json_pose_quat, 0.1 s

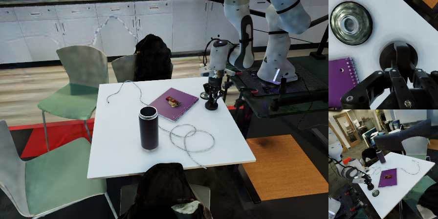R 353 53 48, -1 0 -100, -57 82 0, 20. Camera 813 1122 860, -13 -78 -61, -99 17 0
{"arm": {"position": [0.353, 0.053, 0.048], "rotation": [0.004, 0.299, -0.954, 0.001], "gripper": 0.020}}

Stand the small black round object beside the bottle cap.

{"arm": {"position": [0.353, 0.056, 0.049], "rotation": [0.000, 0.303, -0.953, 0.003], "gripper": 0.044}}
